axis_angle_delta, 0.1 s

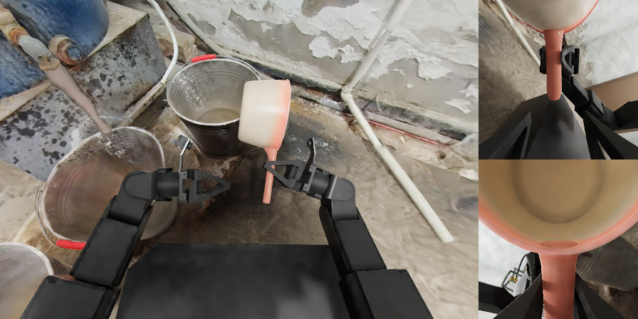R 457 -36 379, 27 94 19, 43 5 -90, 29. L 406 69 386, 8 -98 -18, -45 -20 87, 57. Base. Camera 220 24 823, 50 2 -87, 1 -100 -1

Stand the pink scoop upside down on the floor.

right position: 0.1 0.1 0.4; rotation: 0.86 0.51 -0.05 2.3; gripper: 0.0
left position: 0.0 0.0 0.0; rotation: 0.42 0.32 0.85 0.1; gripper: 5.6
base: 0.0 0.0 0.0
